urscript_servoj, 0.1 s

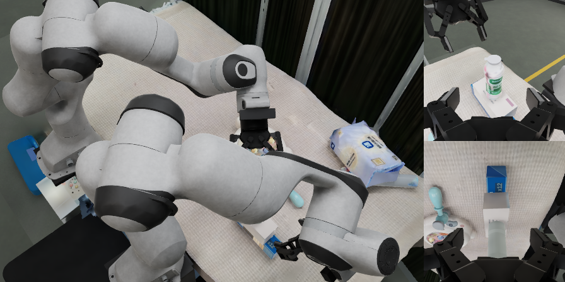R joints -2 -8 -46 -140 16 106 -14, 288 -456 198, -4 57 -82, -100 -6 1, 85. L joints 92 -23 -128 -118 -82 103 84, 329 -273 237, -46 -71 -53, -84 55 1, 85. Camera -90 -624 1197, 33 43 -84, 80 -61 0
servoj([-0.0432, -0.1321, -0.8025, -2.4434, 0.2866, 1.8525, -0.2392]) # right
rq_move(0) # right
servoj([1.5983, -0.4000, -2.2298, -2.0588, -1.4369, 1.7966, 1.4685]) # left
rq_move(1) # left

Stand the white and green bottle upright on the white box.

halt
